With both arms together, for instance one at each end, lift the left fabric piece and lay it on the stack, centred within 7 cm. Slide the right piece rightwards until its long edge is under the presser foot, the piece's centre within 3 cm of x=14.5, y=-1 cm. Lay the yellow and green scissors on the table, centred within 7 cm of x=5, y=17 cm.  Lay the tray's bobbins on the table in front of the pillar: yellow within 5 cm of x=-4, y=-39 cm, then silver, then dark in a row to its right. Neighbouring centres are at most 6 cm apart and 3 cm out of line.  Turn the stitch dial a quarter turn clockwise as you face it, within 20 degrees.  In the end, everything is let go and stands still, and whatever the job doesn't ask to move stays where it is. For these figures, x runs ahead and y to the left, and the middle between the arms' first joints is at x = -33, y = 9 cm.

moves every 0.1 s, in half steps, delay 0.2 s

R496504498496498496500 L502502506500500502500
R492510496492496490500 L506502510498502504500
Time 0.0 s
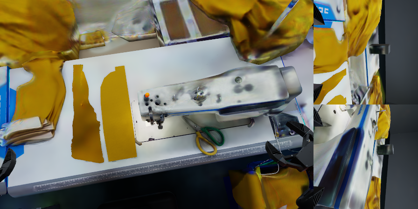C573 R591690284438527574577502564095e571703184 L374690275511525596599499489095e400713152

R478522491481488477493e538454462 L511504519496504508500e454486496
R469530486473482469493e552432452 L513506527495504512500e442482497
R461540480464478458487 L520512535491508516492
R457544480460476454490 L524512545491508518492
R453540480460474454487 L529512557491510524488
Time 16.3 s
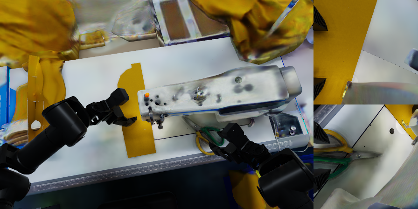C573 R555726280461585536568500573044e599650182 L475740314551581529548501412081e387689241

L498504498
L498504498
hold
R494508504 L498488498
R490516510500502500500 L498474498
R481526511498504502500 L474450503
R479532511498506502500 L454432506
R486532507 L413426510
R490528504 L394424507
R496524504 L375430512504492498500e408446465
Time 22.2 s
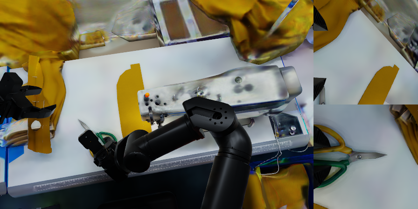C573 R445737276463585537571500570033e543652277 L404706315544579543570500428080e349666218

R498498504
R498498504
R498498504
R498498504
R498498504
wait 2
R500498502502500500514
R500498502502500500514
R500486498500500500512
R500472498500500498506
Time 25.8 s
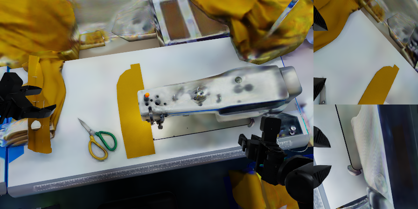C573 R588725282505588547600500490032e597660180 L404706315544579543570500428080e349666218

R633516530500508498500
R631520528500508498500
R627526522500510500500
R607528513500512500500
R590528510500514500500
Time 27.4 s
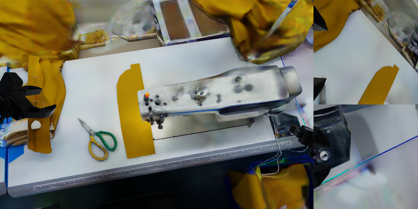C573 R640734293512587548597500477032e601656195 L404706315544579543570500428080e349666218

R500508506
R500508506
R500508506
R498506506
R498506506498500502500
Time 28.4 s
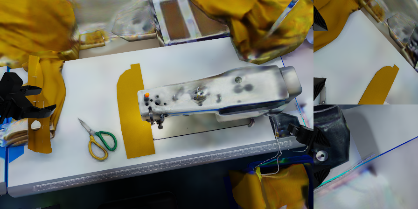C573 R640738294511588547597500476032e601656197 L404706315544579543570500428080e349666218

R498506504
R498506502
R498504502
R500504502
R500506502
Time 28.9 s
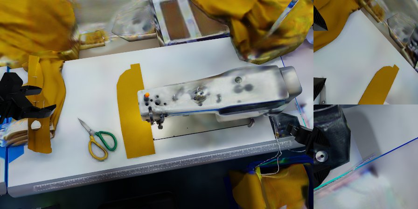C573 R640740294511588547597500477032e601656198 L404706315544579543570500428080e349666218

R498508502
R498508502
R500500500
R500500500
hold
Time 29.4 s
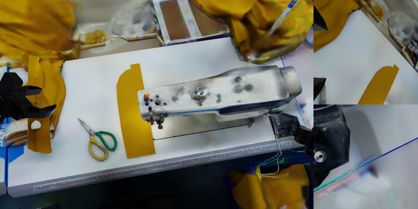C573 R640741295511587547597500477032e601656198 L404706315544579543570500428080e349666218

hold
R498500500500500500468
R498500500500500500468
R500502500500500500478
R500502498500500500481
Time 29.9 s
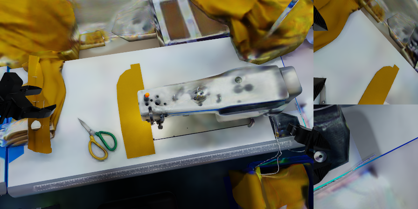C573 R640740295511587547597500477019e601656198 L404706315544579543570500428080e349666218

R500502498500500500481
R500502498500500500481
R500488498
R500476496
R488454497
R474442497
R438456497
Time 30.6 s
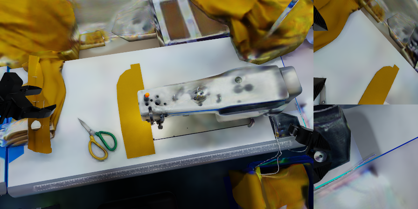C573 R639738294511588546597500476019e601656196 L404706315544579543570500428080e349666218

R406474493
R380488488
R370492488
R369500484e482544465
R373504484e481542469
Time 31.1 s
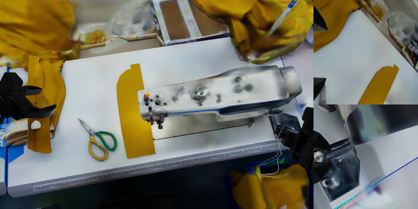C573 R616731289512588546597500475019e599661187 L404706315544579543570500428080e349666218

R393504487
R410504488
R442510493
R462518498
R482520499
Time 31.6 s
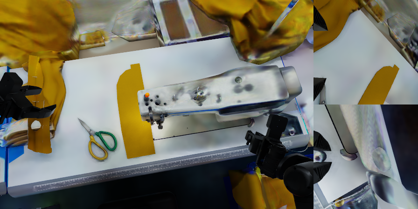C573 R593733285511588547597500476019e595667181 L404706315544579543570500428080e349666218

R488518499
R496508502
R498500504
R500496504
R500496504
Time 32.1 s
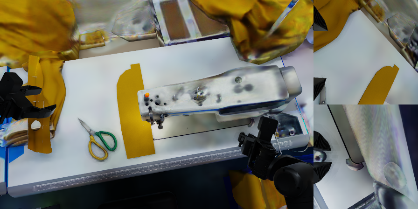C573 R589738285511588547597500477019e595669180 L404706315544579543570500428080e349666218

R500496504
R500496504
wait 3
R500498502500500500514
R500500500500500500512
R502486500500500498510
R502474500
R512466501498498500500
R526464499496494500500
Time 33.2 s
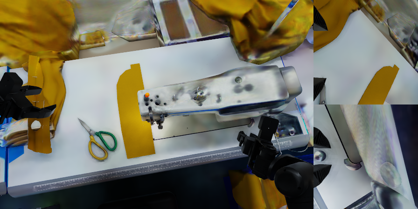C573 R589734285512587547597500476030e595668181 L404706315544579543570500428080e349666218

R564484501492488500500
R590504500488484499500
R618512500486482499500
R628512502484478499500
R632512504482478499500e523430559
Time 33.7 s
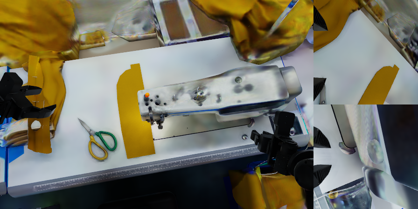C573 R605731286505591542600499490030e598661187 L404706315544579543570500428080e349666218

R630514506480476499500e521428571
R610514503482480499500
R588514500486486499500
R560510499490492500500
R540508496492496500500
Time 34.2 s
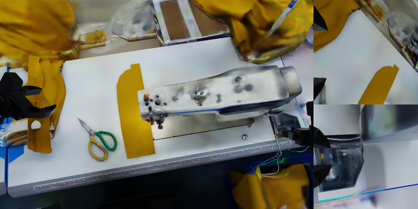C573 R631733289497595531600500510030e602650200 L404706315544579543570500428080e349666218

R520506497
R508504494
R502504494
R502504496
R502504496
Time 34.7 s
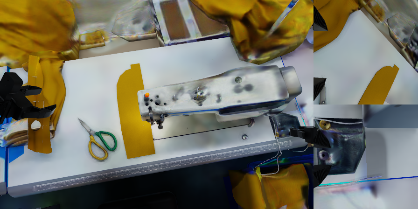C573 R638734290496596528599500513030e602648206 L404706315544579543570500428080e349666218

R500504494
R500502496
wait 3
R500510500
R498522504
R496524508
R496522508
R498518506
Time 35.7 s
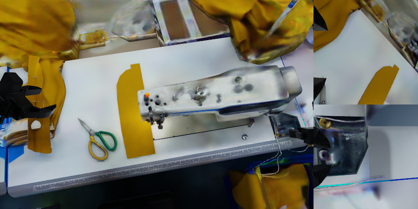C573 R638737289497596527599500513030e602649207 L404706315544579543570500428080e349666218

R500516504
R500508506502500500470
R500502504502500500470
R500502502500500498479
R500502500500500500482
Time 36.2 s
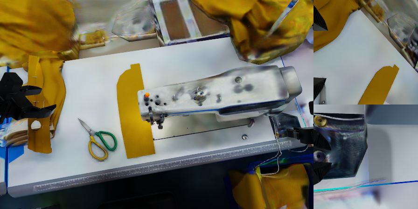C573 R637741290496596528599500513020e602649208 L404706315544579543570500428080e349666218

R498502500500500500482
R498502500500500500482
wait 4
R500490496
R500476492
R496462490
R493456484
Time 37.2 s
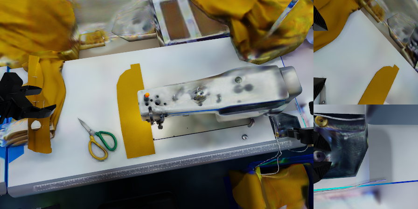C573 R637739290497596528599500513018e602649207 L404706315544579543570500428080e349666218

R489468489500512500490
R486480497502522500490
R476484495502538500490
R468484490502552500490
R458486496504552502490
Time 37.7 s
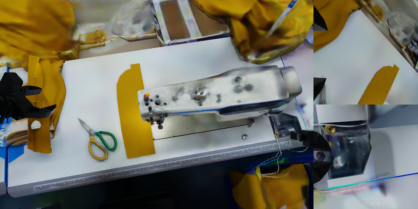C573 R635733285503596526600499494018e602651202 L404706315544579543570500428080e349666218

R458490496504552502490
R462494496502548502490
R464496494500544502490
R450498500500546502490e497502470
R436504505500548502490e498500468
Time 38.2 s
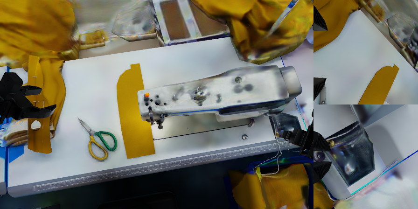C573 R626731283513596525590500455018e601658199 L404706315544579543570500428080e349666218

R422512504498550500490
R409514512498554500490
R413512514498544502490
R427510514500536502490
R451512510502522500490
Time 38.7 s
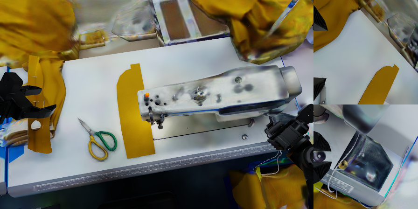C573 R610732286522596517561499421018e600660194 L404706315544579543570500428080e349666218

R466518506500508502490e505482514
R484520503e507476514
R490520500
R496512498
hold
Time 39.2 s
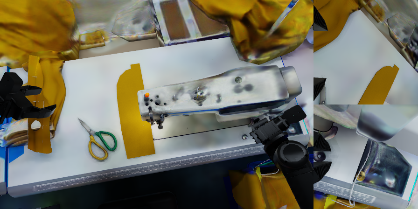C573 R601737287524596513549500413018e601659197 L404706315544579543570500428080e349666218

hold
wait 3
R500498502500500498514
R500498502500500498513
R498486500500500500511
R500472498500500500505
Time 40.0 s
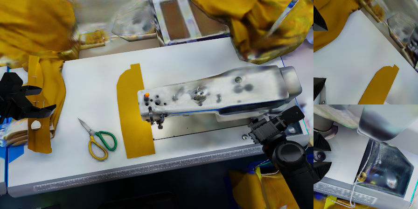C573 R601737287524596513549500413026e601659197 L404706315544579543570500428080e349666218

R504466500502498500500
R508466502502494500500e502484490
R512478501504478500500e503480484
R518488499504462498500
R530498491504450498500
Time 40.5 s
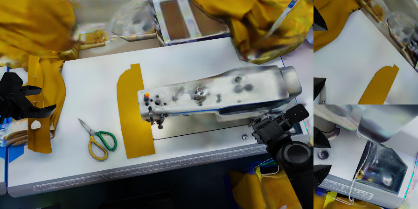C573 R601731287523596515554500416030e601658196 L404706315544579543570500428080e349666218

R536500494506442498500
R543502490506440496500
R542502492506440496500
R540500496506440498500
R536498500508440498500
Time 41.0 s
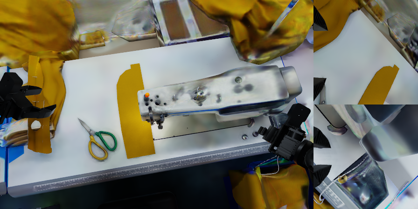C573 R608732286512595530590502455030e601655192 L404706315544579543570500428080e349666218

R534498502508438498500
R530498501506432498500
R532502500506424498500e503450488
R532506496504418496500e502452494
R526510491500426496500e504464504
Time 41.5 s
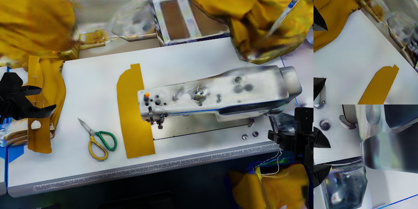C573 R616732287496592539600502504030e601654191 L404706315544579543570500428080e349666218

R525512487498444496500
R518510493500470498500
R512506497500484498500
R506502498500492500500
hold
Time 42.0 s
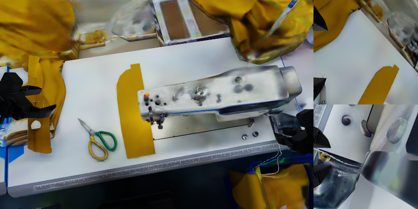C573 R621733286480591535586500550030e601647192 L404706315544579543570500428080e349666218

hold
hold
hold
R498502504500500500470
R496504506500500500470
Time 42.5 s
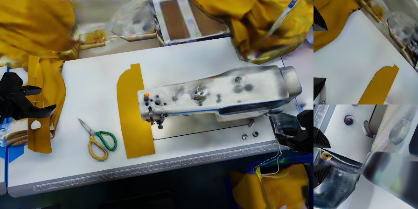C573 R622734286479591535585500552030e601647192 L404706315544579543570500428080e349666218

R496504508500500500479
R498502508
R498502510
R498502508
R498502506
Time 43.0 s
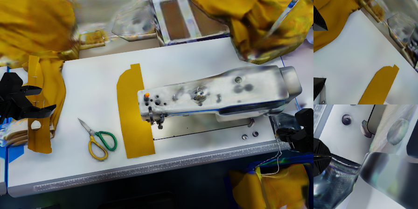C573 R621734287479591534585500552000e602647193 L404706315544579543570500428080e349666218

R498502506
R498502506
R498504504
R500508502
R500508502
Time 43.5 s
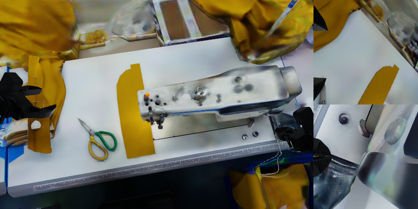C573 R620735289479591534585500552000e602648195 L404706315544579543570500428080e349666218

R500504504
R500504504
R500506504
hold
R500502502
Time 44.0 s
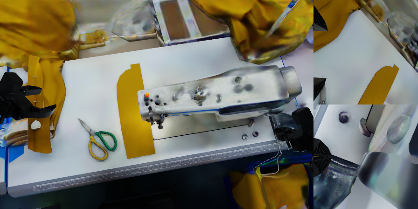C573 R620737289479592534585500552000e602648195 L404706315544579543570500428080e349666218

R500504502
R500506502
R500506502
R500500500
R500500500
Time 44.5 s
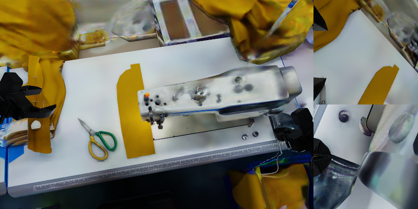C573 R620738289479591535585500552000e602648196 L404706315544579543570500428080e349666218

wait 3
R500502500
R508502506
R513502513
R515502513
R515502511
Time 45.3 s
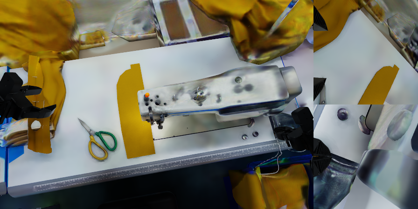C573 R621738290479591535585500552000e602648197 L404706315544579543570500428080e349666218

R516502509
R514502509
R512502507
R508502504
R504494500
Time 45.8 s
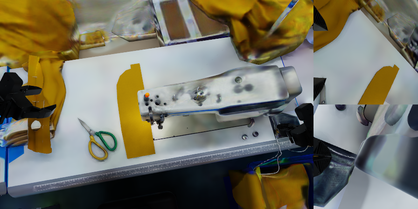C573 R624738293479591535585500552000e602649201 L404706315544579543570500428080e349666218

R502484498
R502484498502500500531
R504490496502500500531
R504494494500500500525
R504494494500500500510
